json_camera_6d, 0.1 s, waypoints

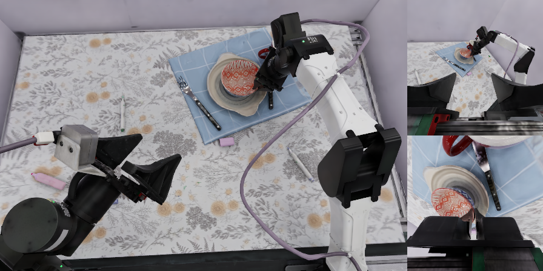R 159 -147 774, -13 -3 99, 85 50 13, 5. L -86 21 453, 55 -76 36, 79 32 -52, 93. Camera 746, 0 -32 -95
{"right": {"position": [0.159, -0.147, 0.774], "rotation": [0.503, -0.863, 0.040, 0.854, 0.504, 0.127], "gripper": 0.005}, "left": {"position": [-0.086, 0.021, 0.453], "rotation": [-0.280, -0.570, -0.772, 0.788, 0.323, -0.524], "gripper": 0.093}}

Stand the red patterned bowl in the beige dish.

{"right": {"position": [0.156, -0.150, 0.776], "rotation": [0.508, -0.861, 0.038, 0.849, 0.508, 0.144], "gripper": 0.000}, "left": {"position": [-0.086, 0.021, 0.453], "rotation": [-0.280, -0.569, -0.773, 0.788, 0.324, -0.524], "gripper": 0.093}}
